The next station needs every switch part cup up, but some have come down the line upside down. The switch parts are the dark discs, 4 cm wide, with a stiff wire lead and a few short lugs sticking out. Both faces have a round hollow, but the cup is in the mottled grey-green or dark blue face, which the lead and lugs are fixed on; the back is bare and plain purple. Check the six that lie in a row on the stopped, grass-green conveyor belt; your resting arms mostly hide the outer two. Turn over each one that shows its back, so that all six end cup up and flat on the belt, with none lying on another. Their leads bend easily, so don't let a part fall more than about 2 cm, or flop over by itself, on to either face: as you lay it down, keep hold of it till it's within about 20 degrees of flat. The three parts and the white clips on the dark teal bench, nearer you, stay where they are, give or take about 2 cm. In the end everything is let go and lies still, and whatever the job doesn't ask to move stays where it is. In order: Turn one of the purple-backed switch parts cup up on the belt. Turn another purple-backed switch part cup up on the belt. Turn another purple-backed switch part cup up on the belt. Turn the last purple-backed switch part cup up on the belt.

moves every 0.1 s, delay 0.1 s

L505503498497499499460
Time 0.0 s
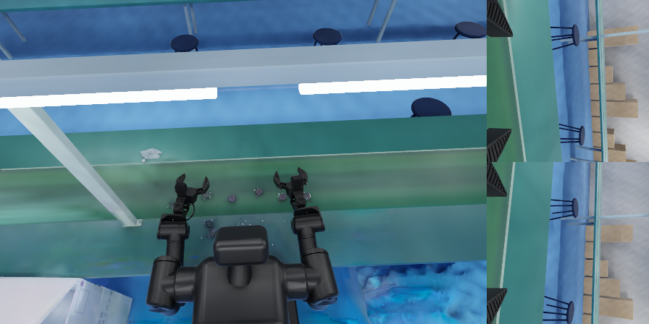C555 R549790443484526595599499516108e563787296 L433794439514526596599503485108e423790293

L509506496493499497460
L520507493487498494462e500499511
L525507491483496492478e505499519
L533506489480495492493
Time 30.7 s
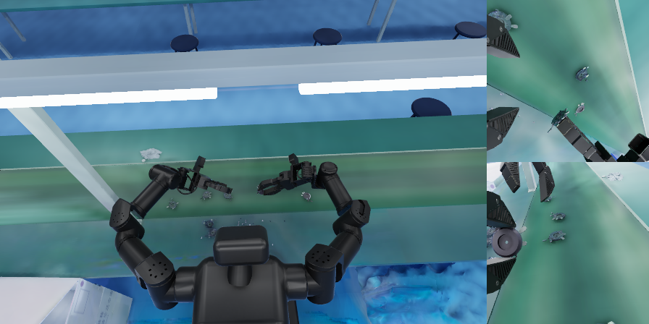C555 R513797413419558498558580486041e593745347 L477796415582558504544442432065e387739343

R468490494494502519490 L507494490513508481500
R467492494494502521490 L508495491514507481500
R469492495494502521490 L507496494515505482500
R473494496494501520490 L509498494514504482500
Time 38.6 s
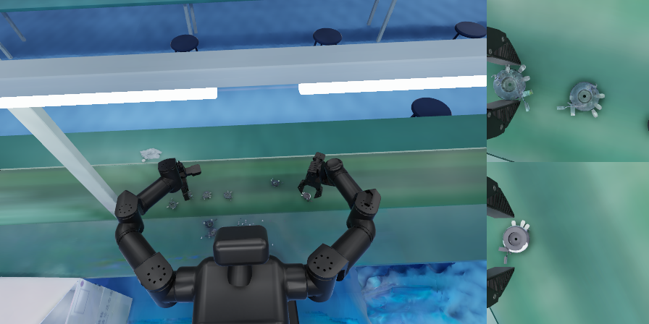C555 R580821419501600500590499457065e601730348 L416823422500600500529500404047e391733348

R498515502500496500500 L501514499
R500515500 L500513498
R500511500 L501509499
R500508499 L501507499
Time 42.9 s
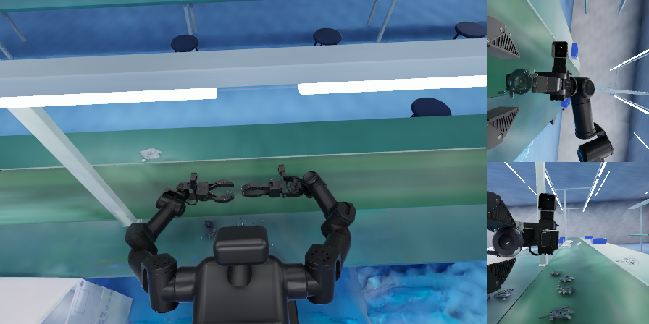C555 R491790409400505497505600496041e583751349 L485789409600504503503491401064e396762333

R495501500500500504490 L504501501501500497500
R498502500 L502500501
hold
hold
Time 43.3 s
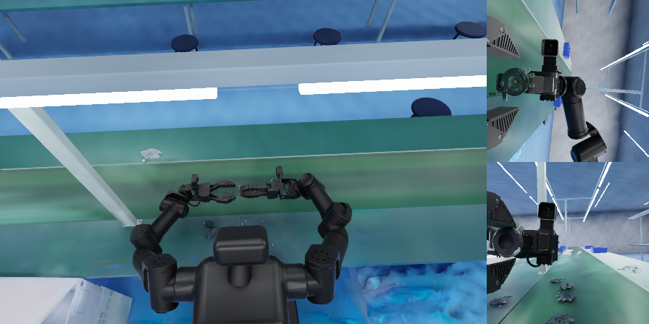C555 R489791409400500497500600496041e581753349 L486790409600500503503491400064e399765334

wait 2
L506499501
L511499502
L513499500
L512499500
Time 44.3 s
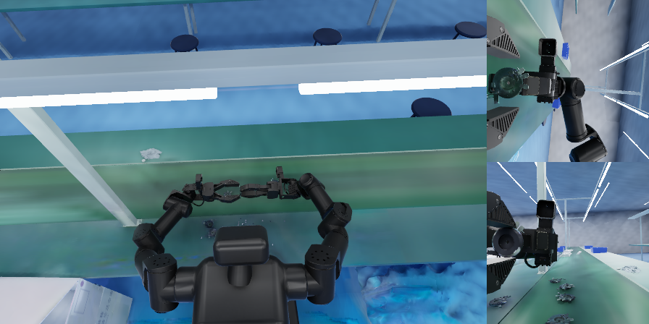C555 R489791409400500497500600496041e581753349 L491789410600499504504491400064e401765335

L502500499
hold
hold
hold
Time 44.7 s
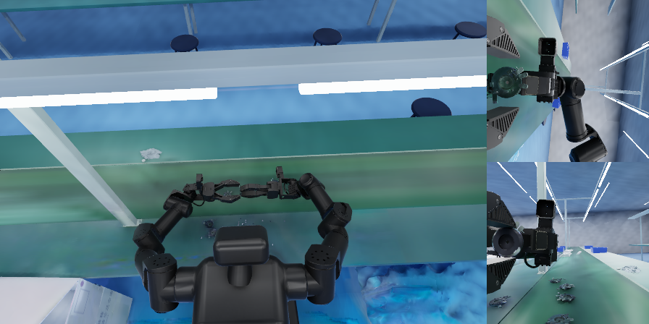C555 R489791409400500497500600496041e581753349 L491789410600500503503491400064e401765335

L500500500500500500463
L500500500500500500463
L500500500500500500471
L500500500500500500487
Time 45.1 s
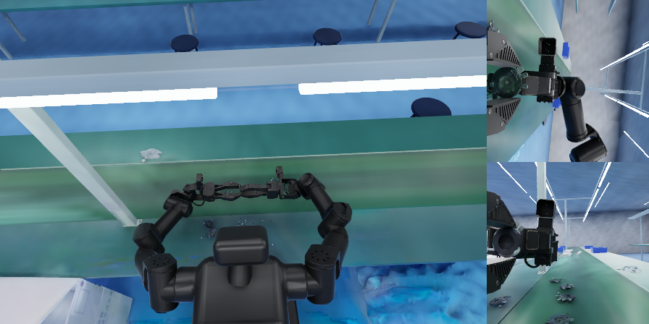C555 R489791409400500497500600496041e581753349 L492789410600500503503491400041e401765335

L500500500500500500487
L500500500500500500487
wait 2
R500500500500500500526
R500500500500500500526
R500500500500500500521
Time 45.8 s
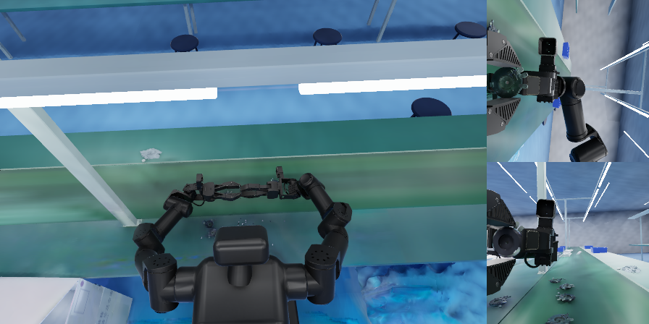C555 R489791409400500497500600496050e581753349 L492789410600500503503491400041e401765335

R500500500500500500508
R504500500 L494501500498500502490
R507500501 L487501500495500504490
R514500503500503499500 L481501500490499509490
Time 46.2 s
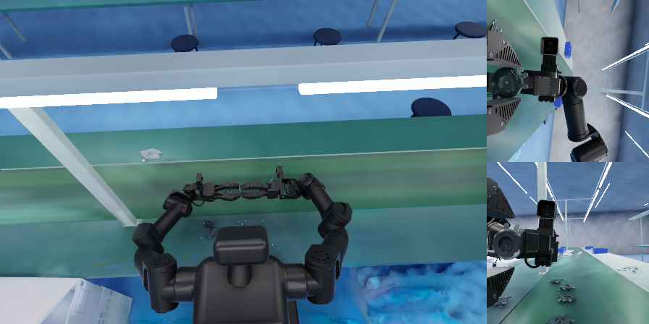C555 R490790409400500497500600496065e582753349 L490790410600502503503489401041e399764334

R520499505500505499500 L481501500485499512490
R525498508500508500500 L481500498483498514490
R526497511500511500500 L482501498482497516490
R525497511500511500500 L481503497482496517490
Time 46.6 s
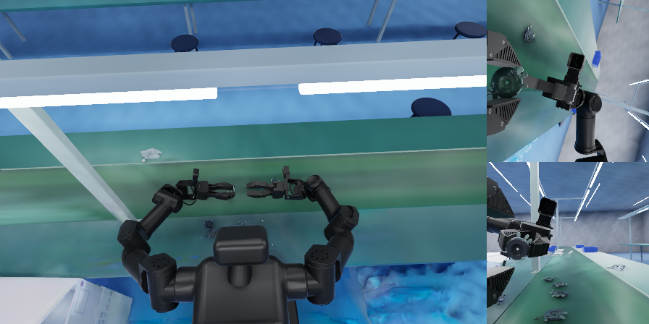C555 R497790412400501506501600496065e588753345 L482792410598521504511468406041e389756333

R523497509500510501500 L482503498482495516490
R518497508500508501500 L482504498483494516490
R516498506500506500500 L483505499483493516490
R511498504500504500500 L483506499484491516490
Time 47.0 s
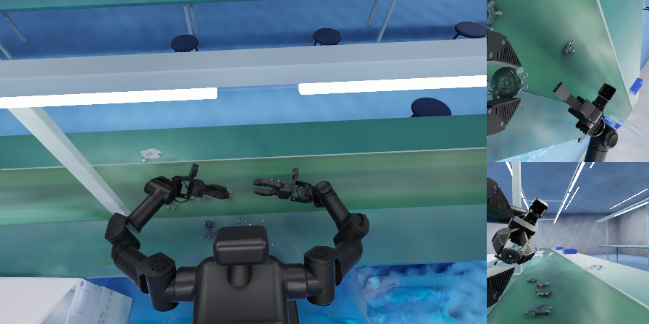C555 R505789416402500518500600496065e595754338 L474796409589545503529448419041e383746334

R508498503500503500500 L483507499484490517490
R504499502 L483508499485489517490
R503499501 L485506502486488516490
R502499501 L486508501486487515490e511500512
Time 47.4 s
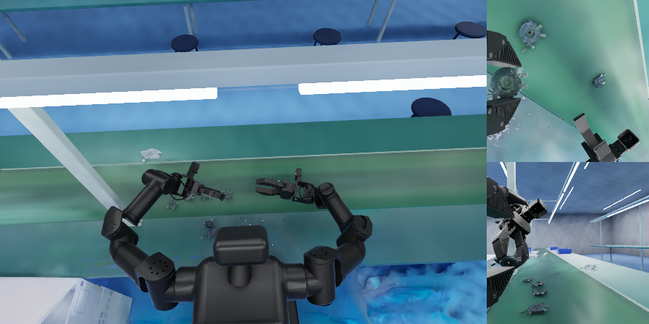C555 R507788416402500521500600496065e598754336 L467801408574567503555442439041e383740337

R502499501 L486509501487486515490e513502513
L487511501488485515490
L486514500488485516490
L488513501489484516490
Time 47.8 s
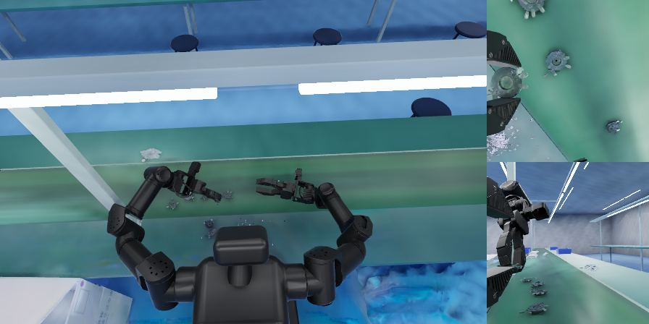C555 R508788416402500521500600496065e598754336 L461805407556583502578449464041e387740342

L487517500490483517490
L487520499491482518490e498495501
L489520498492482517490e498497500
L490519497494482517490
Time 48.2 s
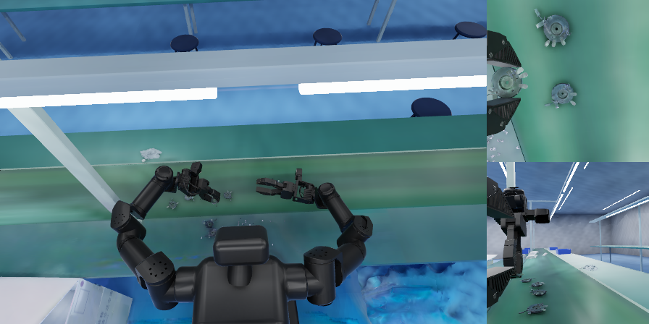C555 R508788417402500521499600496065e598754336 L456812408533594502594467492041e389740343

L492520496494482517490
L495520495495483516490
L498521496497483515490
L500521495498488510490
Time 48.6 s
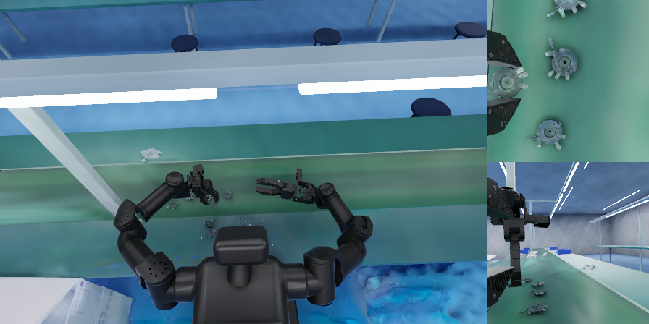C555 R508788417402500521499600496065e598754336 L451819408508600501598492519041e390742343

L500523495499493506490
L499519497499496503490e503498504
L501515497e502494505
L499507501
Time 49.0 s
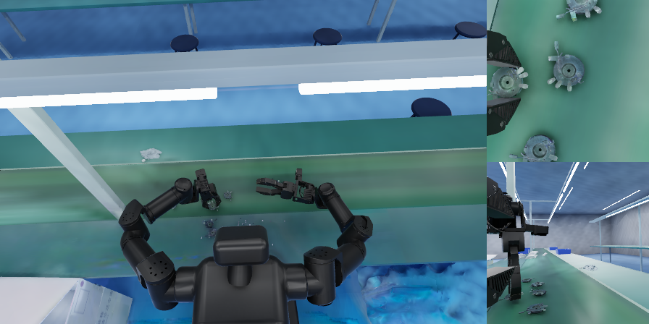C555 R508788417402500521499600496065e598754336 L451827407500600500596500529041e392744344

L499505501
L501503501
hold
hold
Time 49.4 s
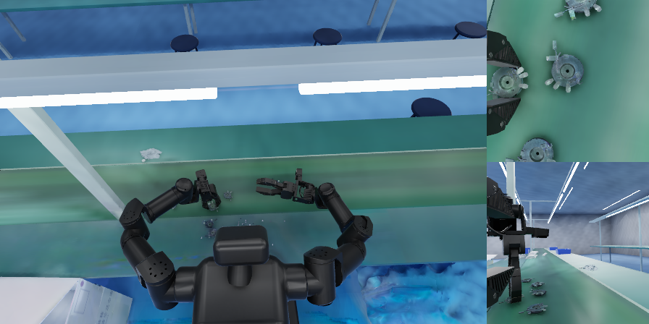C555 R508788417402500521499600496065e598754336 L451828407500600500596500529041e392743345

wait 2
L500501500500500500525
L500501500500500500525
L500500499500500500521
L500500499500500500509
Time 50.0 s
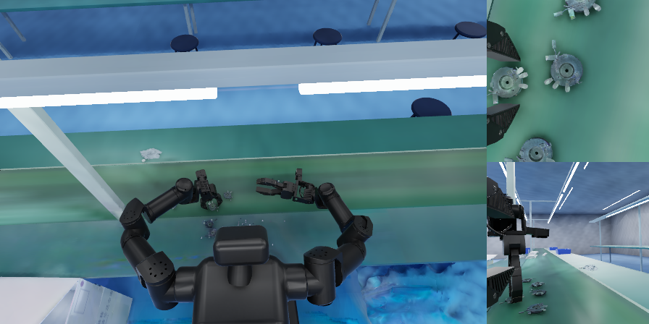C555 R508788417402500521499600496065e598754336 L451828407500600500596500529059e392743345

L500491499e497489503
L499481500e495484503
L498464503
L499456502
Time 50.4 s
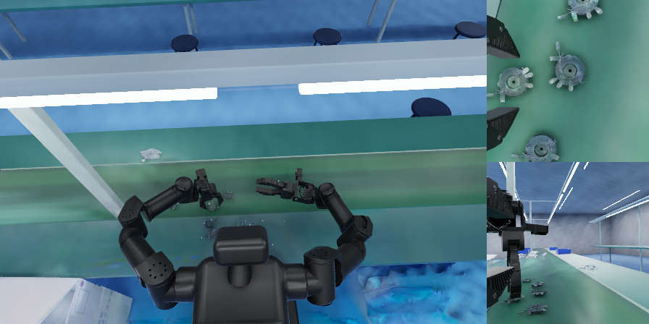C555 R508788417402500521499600496065e598754336 L451824406500600499596500529065e391740346

L501462503
L500473504
L499487502e498488502
L499494502e499490502
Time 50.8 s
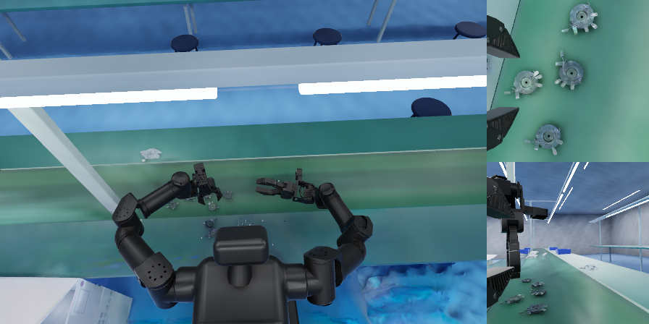C555 R508788417402500521499600496065e598754336 L451812407500600500596500529065e389735346

L498498501
hold
L500498501
L500498501
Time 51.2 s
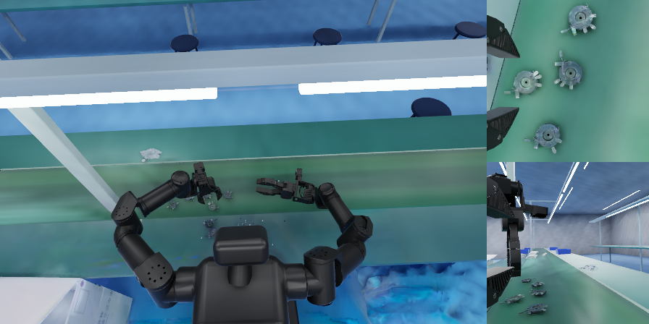C555 R508788417402500521499600496065e598754336 L451811407500600500596500529065e389733346

hold
hold
hold
hold
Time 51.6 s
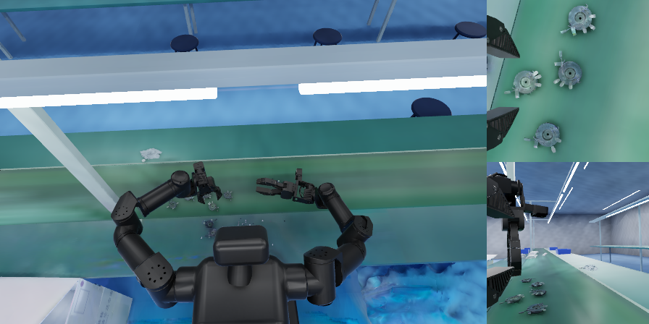C555 R508788417402500521499600496065e598754336 L451811407500600500596500529065e389733346

hold
hold
hold
hold
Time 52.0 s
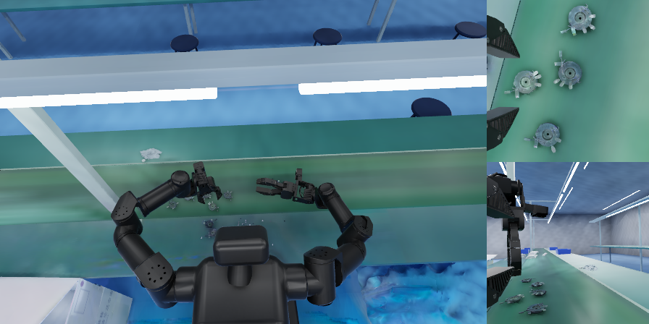C555 R508788417402500521499600496065e598754336 L451811407500600500596500529065e389733346

hold
hold
hold
hold
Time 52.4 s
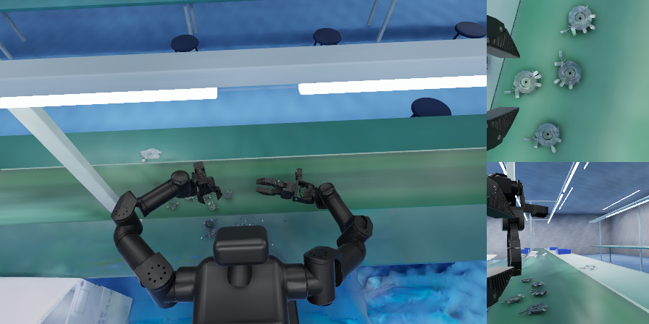C555 R508788417402500521499600496065e598754336 L451811407500600500596500529065e389733346

done
